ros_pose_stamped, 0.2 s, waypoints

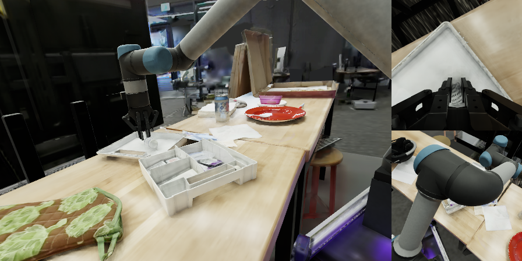R 642 384 40, -1 0 -100, -7 -100 0, 14. Camera -61 574 266, 82 -48 -31, -53 -84 -9
pose: {position: {x: 0.6421, y: 0.3837, z: 0.0398}, orientation: {x: -0.999, y: 0.034, z: 0.004, w: 0.002}}
gripper: {position: 0.0141}

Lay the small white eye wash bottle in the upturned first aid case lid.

pose: {position: {x: 0.6424, y: 0.3836, z: 0.0400}, orientation: {x: -0.999, y: 0.034, z: 0.004, w: 0.002}}
gripper: {position: 0.0542}
